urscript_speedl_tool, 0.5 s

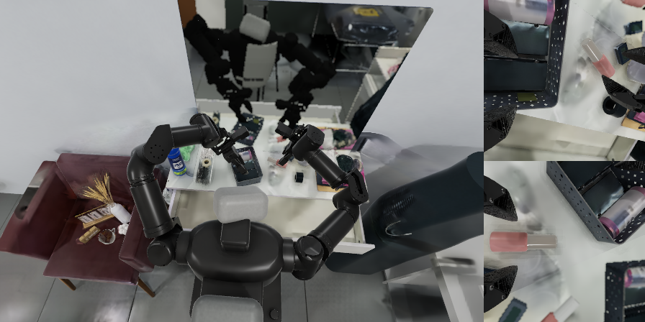R 214 1070 719, -31 94 14, 41 0 91, 64. L 26 1042 639, 53 84 -10, 25 -27 -93, 65. Camera 1129, 1 84 55, 100 -1 0

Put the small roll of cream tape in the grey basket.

speedl(in_tool([0.000, 0.000, 0.000, 0.00, 0.00, 0.00]), a=5) # right
rq_move(80) # right
speedl(in_tool([-0.025, -0.029, -0.027, 0.16, 0.01, -0.10]), a=5) # left
rq_move(79) # left
